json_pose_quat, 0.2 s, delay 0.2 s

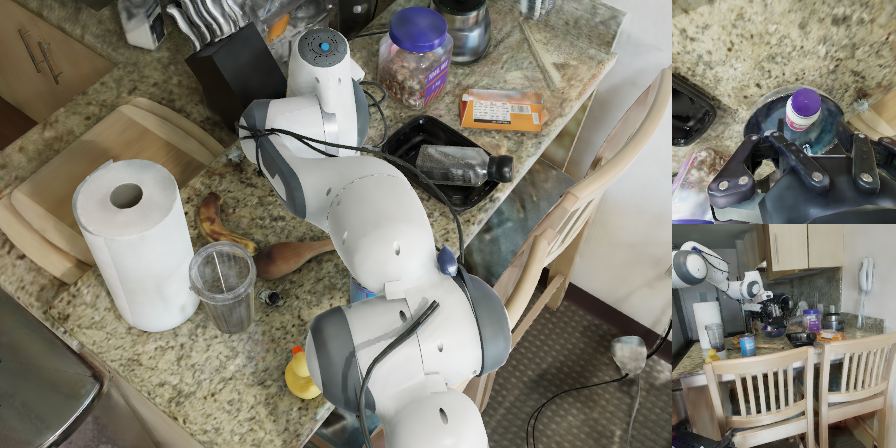R 793 0 117, 35 2 -94, 20 98 10, 65. Camera -87 154 1124, 56 -13 -82, -23 -97 0
{"arm": {"position": [0.793, 0.000, 0.117], "rotation": [0.176, 0.107, 0.978, 0.029], "gripper": 0.065}}

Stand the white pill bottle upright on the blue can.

{"arm": {"position": [0.798, -0.004, 0.117], "rotation": [0.181, 0.103, 0.978, 0.023]}}
